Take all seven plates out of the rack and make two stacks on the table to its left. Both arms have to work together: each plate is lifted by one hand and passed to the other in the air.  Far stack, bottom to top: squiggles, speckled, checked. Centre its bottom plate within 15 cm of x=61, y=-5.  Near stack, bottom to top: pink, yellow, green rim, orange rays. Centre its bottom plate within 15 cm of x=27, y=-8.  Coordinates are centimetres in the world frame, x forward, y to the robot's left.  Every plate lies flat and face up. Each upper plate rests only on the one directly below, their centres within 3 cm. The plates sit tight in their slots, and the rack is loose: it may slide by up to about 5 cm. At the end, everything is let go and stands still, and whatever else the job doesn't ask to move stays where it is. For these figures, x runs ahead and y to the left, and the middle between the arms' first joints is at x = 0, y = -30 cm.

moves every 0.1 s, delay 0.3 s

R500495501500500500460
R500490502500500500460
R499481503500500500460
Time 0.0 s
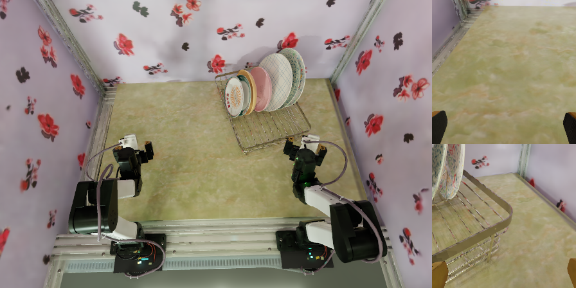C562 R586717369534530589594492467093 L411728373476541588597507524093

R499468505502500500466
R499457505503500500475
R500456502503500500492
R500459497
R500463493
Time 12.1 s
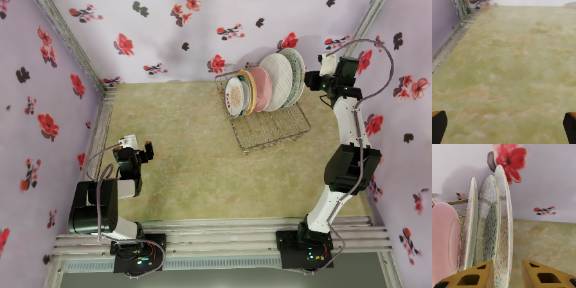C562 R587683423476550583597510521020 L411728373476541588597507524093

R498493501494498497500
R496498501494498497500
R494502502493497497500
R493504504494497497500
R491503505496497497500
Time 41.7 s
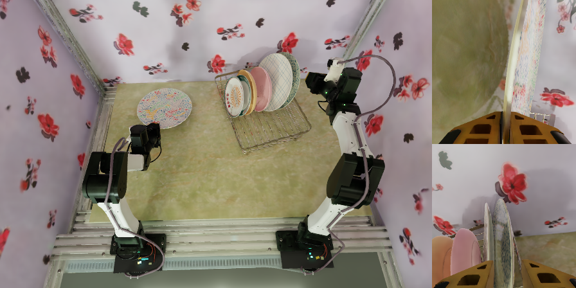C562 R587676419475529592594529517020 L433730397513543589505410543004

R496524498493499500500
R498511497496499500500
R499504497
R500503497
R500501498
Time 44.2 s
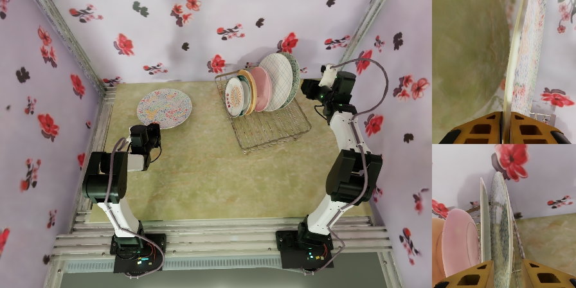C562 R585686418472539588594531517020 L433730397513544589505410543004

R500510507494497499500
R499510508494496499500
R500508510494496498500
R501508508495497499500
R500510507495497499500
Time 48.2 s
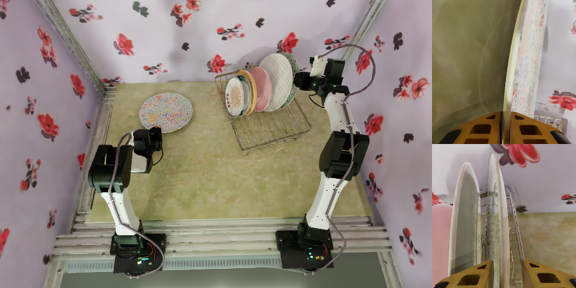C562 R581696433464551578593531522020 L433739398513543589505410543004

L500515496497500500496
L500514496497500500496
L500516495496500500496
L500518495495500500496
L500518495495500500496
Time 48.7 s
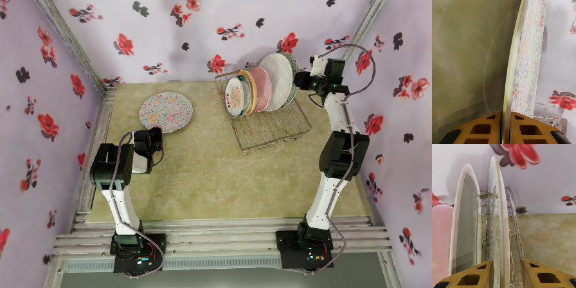C562 R581696433464550579593531522020 L433740398513541590505409541004

L500521495495500500496
L500523494494500500496
L500522494494500500496
L500500500500500500496
hold
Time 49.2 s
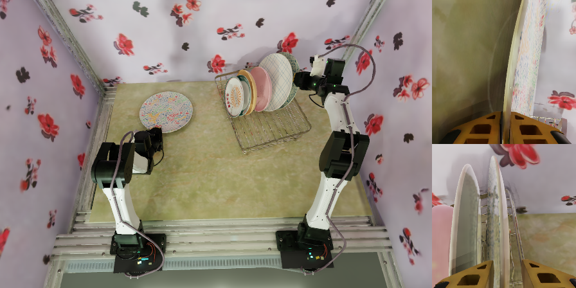C562 R581696433464550579593531522020 L433741399513540591505408539004

hold
hold
R499500500499506497480 L500498500500500500514
R498500500498511493480 L500495500500500500512
R499500500498511493493 L500493500493500501510
R499501498498508496495 L500497498484500502500
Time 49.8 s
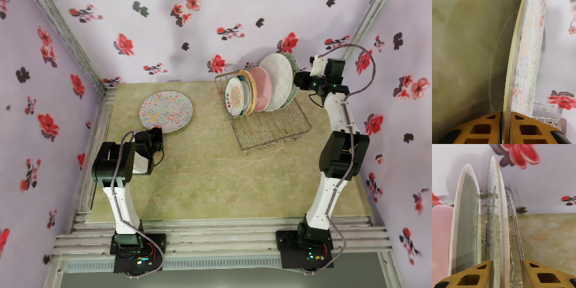C562 R581696433464550579592531522013 L433741399513539591505408539005

R498494497499504498500 L500499498479500503500
R498487497499503499500 L499501499477500504500
R498478497500503498496 L498505498476500505500
R500469497501502497496 L499509494475500505500
R505457498503502499496 L498508491474500506500
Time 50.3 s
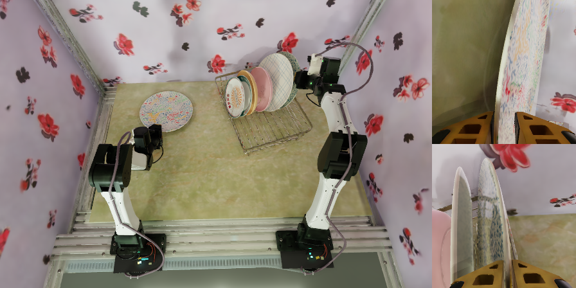C562 R581695434474553581596523515004 L433739400513547587505412547016

R509448500506502500496 L499504489474500506500
R514444500507502501496 L499500486481501505500
R516446498506502503497 L499498482487501504500
R514460496504501503496 L498500481491501503500
R516463491504501504497 L498497481494500503500
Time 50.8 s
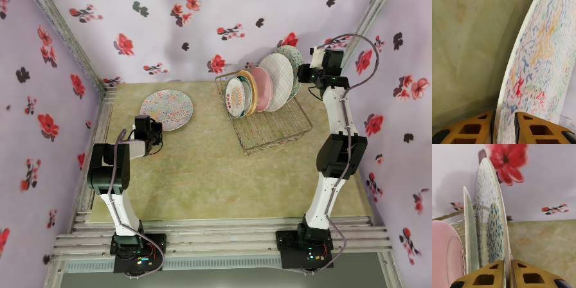C562 R583685435479553582597519512004 L432741402511568573508426567016

R516464489503500504497 L497495480496500503500
R512467490503499504497 L497495481496500503500
R517467484503499504497 L497496481497500502500
R521471475502498505497 L497499480496500502500
R525472469500497505497 L496502477496500502500
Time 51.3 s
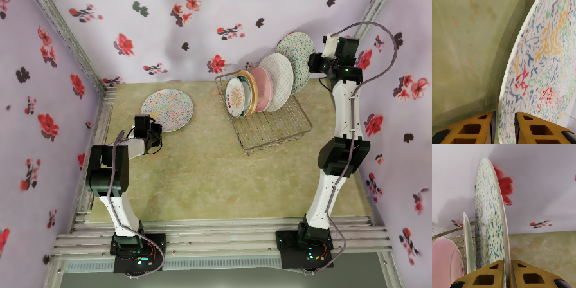C562 R590672435483549585598519509004 L432741398511572568508431572016

R518470473502497503497 L496499482497501502500
R515461470504496502497 L496492483498501502500
R512461467505495502497 L497486484
R513459460504494502497 L497483481
R508459464505494502497 L497488482497501502500
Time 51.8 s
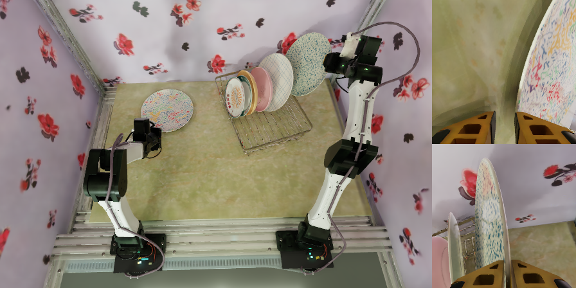C562 R603669429485552584597523503004 L432742393511573567509432573016

R509451458506495501497 L498487478495501502500
R507444454508494501497 L499486474494501501500
R505440449508494501497 L500481470494502501500
R499442457509494500497 L500487474494502501500
R492448466509494499497 L500496478493502501500
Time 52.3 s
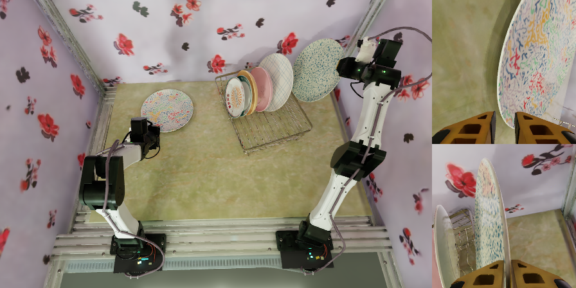C562 R612670423484556581596527501004 L432735392511570571510428569016

R491452464508493500497 L503495476493502501500
R494454457507493502497 L506486472493504501500
R498451448507493503497 L508472471496505500500
R499452453508495502497 L507475475496504500500
R494449450508495502497 L512478474496505500500
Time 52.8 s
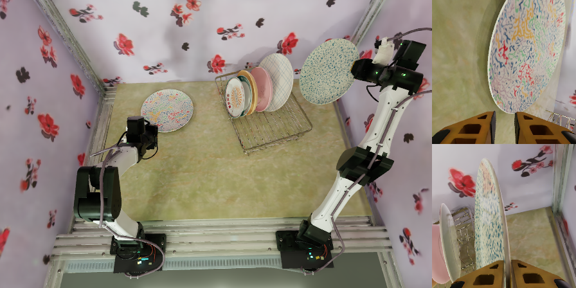C562 R619662413483555582596529501004 L432726388511569572510427568016

R487449449508494502497 L516479473495507500500
R484449445508493504497 L518472472497508499500
R481454453508493503497 L514474477497506499500
R474456454506495505497 L517472478499507500500
R463458457505496508497 L521470478500508500500
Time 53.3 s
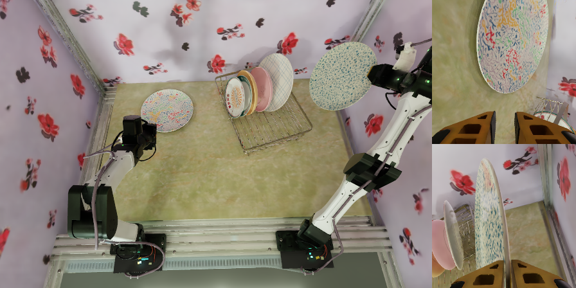C562 R626657401483554582595532498004 L434716383513566574512425565016

R455459456503496511497 L525466475501509499500
R449466468502497512497 L526460475503510499500
R445476481500498513497 L527459475504510499500
R445486493499499513497 L528462475504511499500
R446492503498500511497 L529465474503511499500
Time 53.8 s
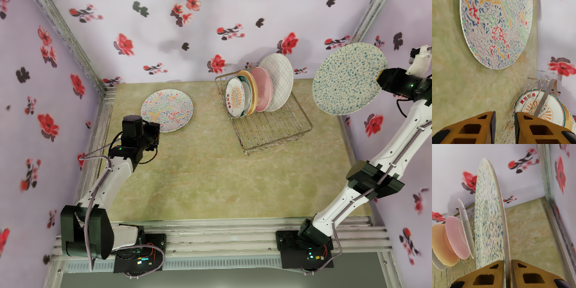C562 R625648389482552583593536497004 L441704377519563575515422561016

R453492507500502508497 L528466474504511498500
R459489508501504506497 L528465473504511498500
R460487506503506506497 L526465471505511498500
R459485505504506505497 L526463470505511497500
R458485503505506505497 L525463470505510497500
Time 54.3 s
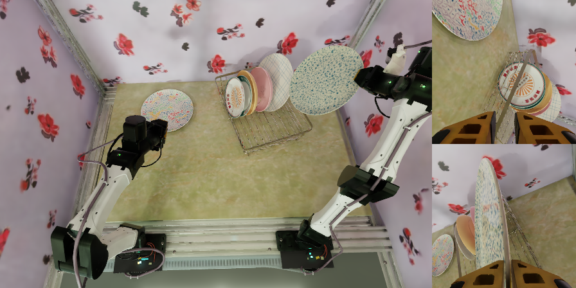C562 R607648388474556579587548495004 L452689371530554579520416550016

R458483502506507506497 L523465469505510497500
R458484501507507506497 L520467469504510497500
R462483500508507506497 L515472471503508497500
R462482499509508507497 L512475473502507497500
R461481498509508508497 L511479474502507498500
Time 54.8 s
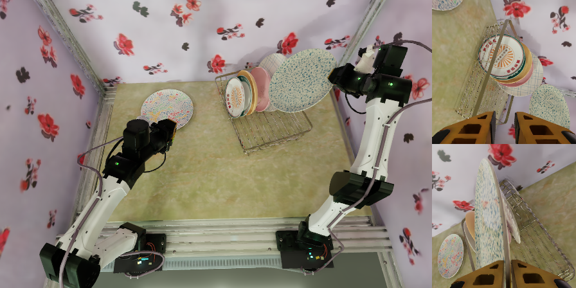C562 R590654393473560576584553488004 L464676363543543579523410537016

R463480496510508507497 L509482476501506498500
R462480494510508508497 L506484479500505498500
R463480492511509509497 L504486482500504498500
R466479492511509510497 L503488484499503499500
R466479490512509511497 L502492486498503499500
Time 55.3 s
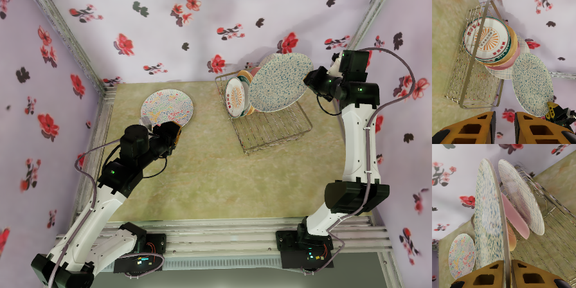C562 R571660395473561575579559481004 L470667355552535578523407527016

R466479488513509512497 L500493488
R469478488513509512497 L499495490
R468477485513509513497 L499495490
R468476485514509515497 L499495490
R472476484514510514497 L499495490
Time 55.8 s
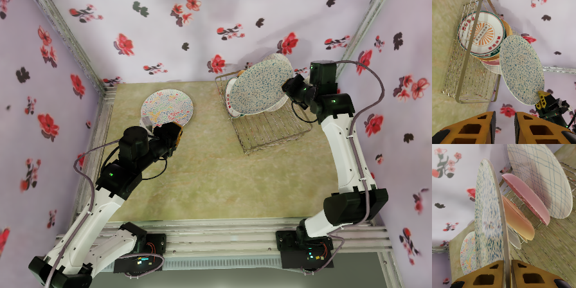C562 R554665391473559576572565475004 L471665353554534577523406525016

R473477482514510516497 L499495491
R473477480514510518497 L500498494
R477476481514510518497 L500502497
R478476478514510519497 L501504499
R478476477514510521497 L500503500
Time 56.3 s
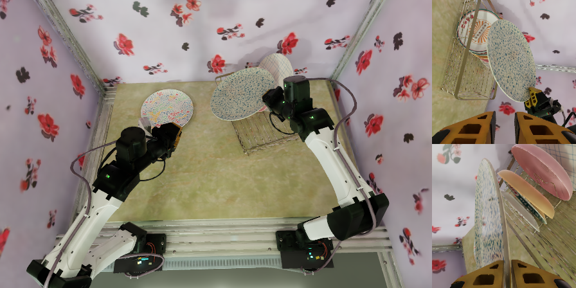C562 R539670385471555578564572472004 L471663351555534577522406525016

R482476478514510521497
R484475478513509521497
R489474481513509521497
R492474482513509520497
R497472487512508518497
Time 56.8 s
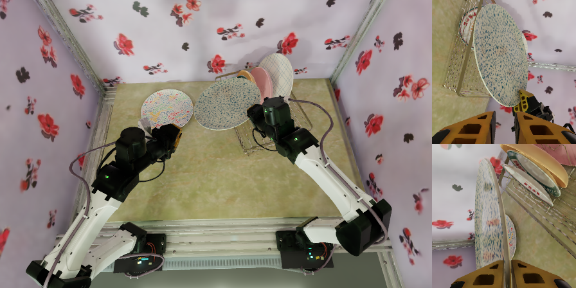C562 R526675375468550580552580471004 L471663350555535576523406527016

R499471489512508517497
R501471490511507516497
R502472489511507515497
R502473490510506514497
R503473491510505514497
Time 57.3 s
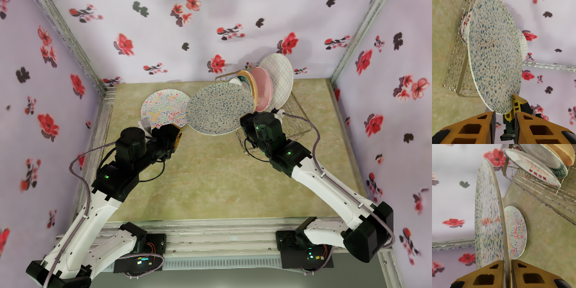C562 R520677369466544583540586470004 L471663350555535576523406527016

R505473494510505512497
R505474493510505512497
R504474492510505512497
R503475491510504512497
R504473493509504511497
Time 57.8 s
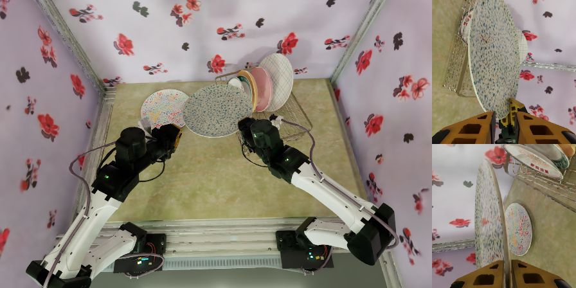C562 R518678366466542584534589470004 L471663350555535576523406527016

R506472496509504510497
R507471497509504510497
R508471497509504509497
R507471497510503509497
R507471497510503509497
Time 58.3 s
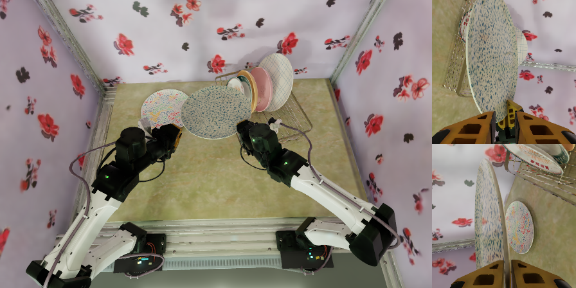C562 R517679364465541585531590470004 L471663350555535576523406527016

R506474498509503508497
R503481500506502506497
R500491501503501503497
hold
R499504500
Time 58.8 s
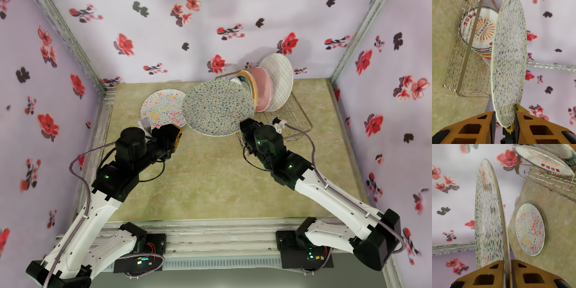C562 R519673364465532588525594475004 L471663350555535576523406527016

R499504500
R499504500
R499503500
R499503500
R499503500
R499503500
R499503500
R499503500
R499503500
R499502500
R499503500
R499502500
R500502500
R499502500
R500502500 L505504504499503500534
L510506509498506499534
L516509514498509499518
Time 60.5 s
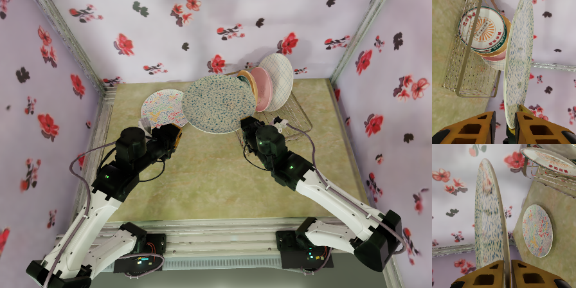C562 R519671364466530589523595477004 L471663350555535576523406527016

L517508517499509498500
L513501511501507498500
L512497510502505498500
L511495510503502498500
L509495509503501499500
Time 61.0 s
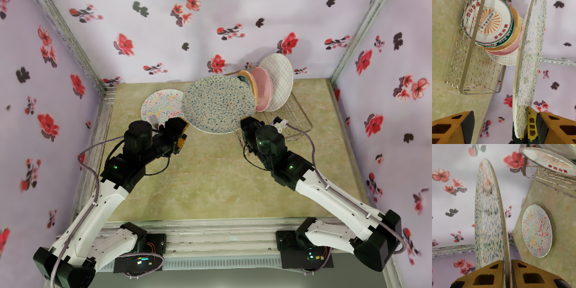C562 R519671364466530589523595477004 L475668355560539570524408530050

L509496509
L508494508503500499500
L508494508
L507495508
L507494508
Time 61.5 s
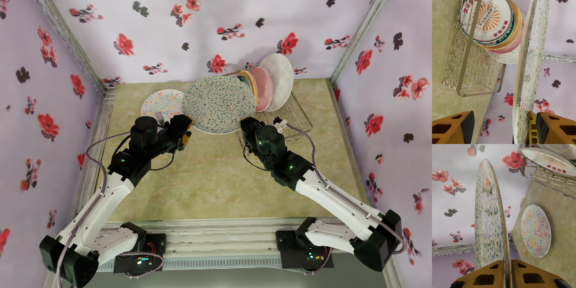C562 R519671364466531589523594476004 L478670358562538568524408529050

L507493508
L506494509
L504492507502499499500
L502490505502498499500
L501488504503498498500
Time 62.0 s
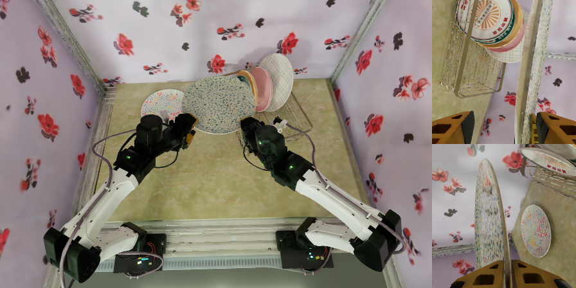C562 R519671364466531589523594476004 L481672360564538567525408529050

L501487503503498498500
L500487503503498498500
L500489503
L500490502
L500490502
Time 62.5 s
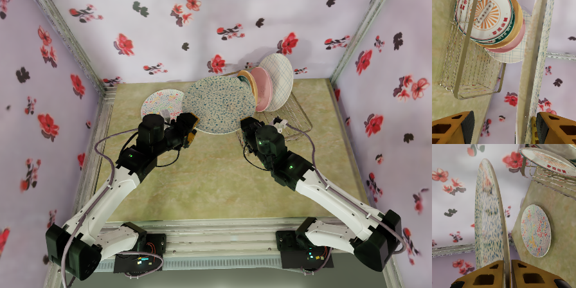C562 R519671364466531589523594476004 L482673362564538567525407528050

L500491501
L500494501
L500498500
hold
hold
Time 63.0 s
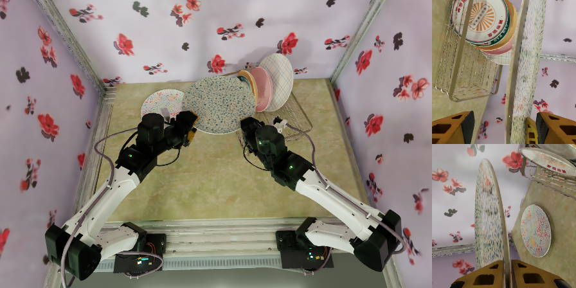C562 R519671364466531589523594476004 L482671362563536569524407527050

hold
L500500499500501500460
L500500500500500501460
L500500500500500501469
L500500500500500500490
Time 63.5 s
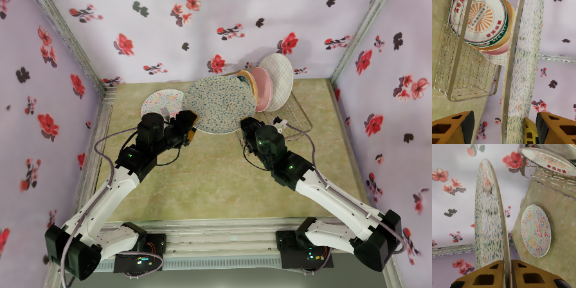C562 R519671364466531589523594476004 L482670362563535569523407527040

hold
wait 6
R502497491500500500529
R505494482500500500529
R512490470500500498520
R519493462499500495500 L500496500
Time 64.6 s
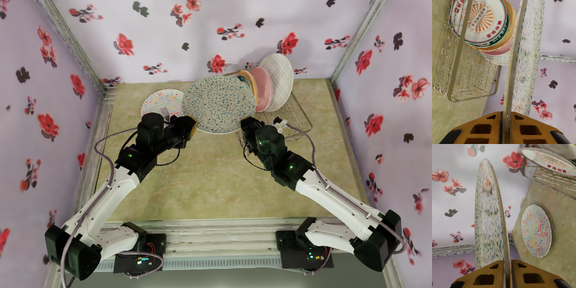C562 R519671364466530589523595476008 L482670362563536569523407527004

R518499470498502495500 L500496500
R519507495499502488500 L495503508502498501497
R517523520498503480500 L491509515501495501497
R516530533497502475500 L485517525500492501497
R514526534498499475500 L479524532500489501497
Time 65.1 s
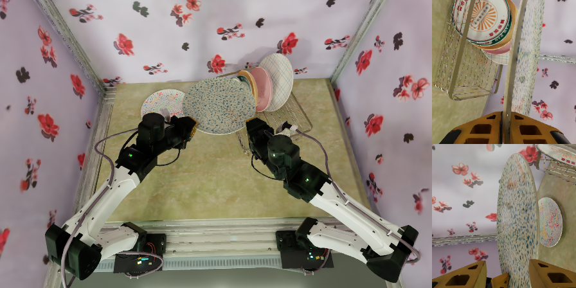C562 R522661354461522589518597484032 L482671362563537568523407529004

R507516526500496480500 L478522532502488501497
R506510524501495482500 L477522531502488500497
R506508525502494483500 L476518530503488499497
R508508528502495483500 L474517532504487498497
R510509528502495483500 L470520532504486498497
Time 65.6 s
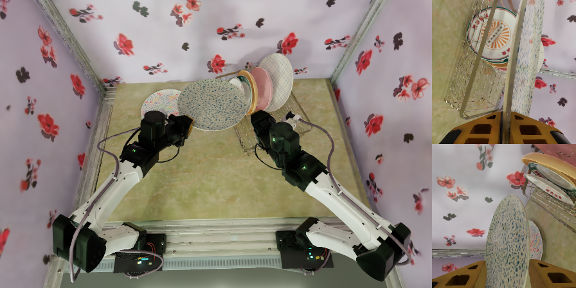C562 R529667365471529591538591483032 L477680370555542572524409535004

R511509528502495483500 L469521530503486498497
R512508528502495483500 L468521529503486498497
R514508528502494484500 L467520527503485498497
R515509528502494484500 L466520525504485498497
R516510528502494484500 L466521524503485498497
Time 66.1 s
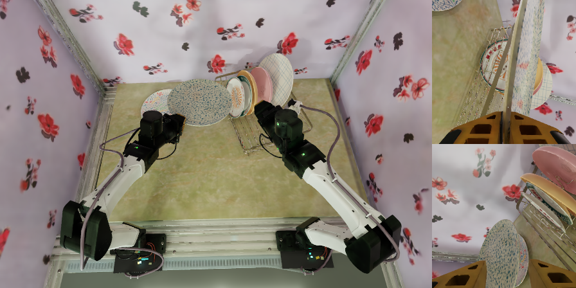C562 R535669376474530592553584487032 L467691379543545578521411540004

R517510528502494484500 L464522523503486498497
R518510527502494484500 L463522522504486498497
R520509527502494484500 L463522520504487497497
R522510526502494484500 L464523519504488497497
R523511526502494484500 L465523519504489498497
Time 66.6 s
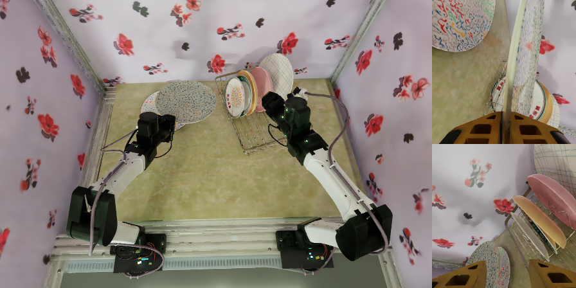C562 R543671386477531592565576491032 L457701386531547583516412544004

R524511525502494484500 L466523518504490498497
R526512525502494484500 L468522516505491498497
R529512525502494484500 L470522515505493498497
R527512523502494485500 L474518513505494498497
R527516522502494484500 L478515512505497498497
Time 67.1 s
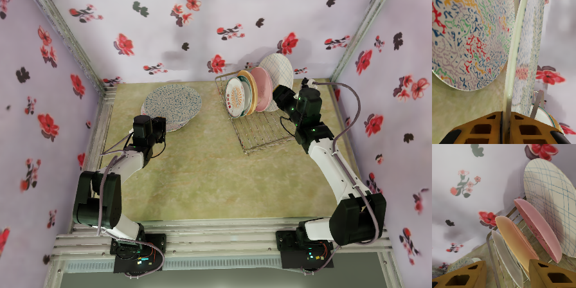C562 R556673397480530593578563496032 L442715393518549585510413548004

R525519522502494483500 L482512510506498498497
R521519520502494484500 L487509508506500498497
R516522518502494485500 L491507506505501499497
R510521516502494486500 L495504504504502499497
R507521514502495487500 L496502503504502499497
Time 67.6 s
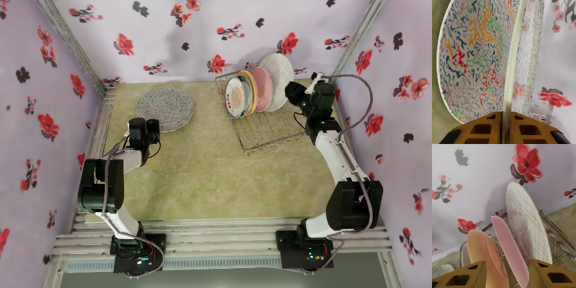C562 R569677406483530594588548501032 L433724398512548587506412548004

R506522511501496489500 L496501502504502499497
R504524509499497491500 L497500501504501499497
R502526507498498493500 L497499501504501500497
R501530505497498494500 L498499500503501500497
R501533504496498494500 L498500499
